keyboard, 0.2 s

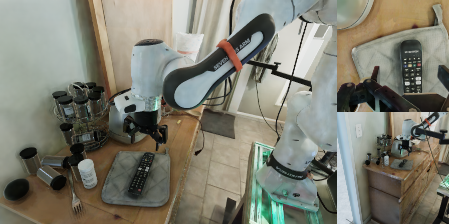R -56 411 427, -3 100 3, 96 4 -27, 88. Camera 498, 3 53 85, 100 -7 0

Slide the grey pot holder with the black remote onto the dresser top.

> w1
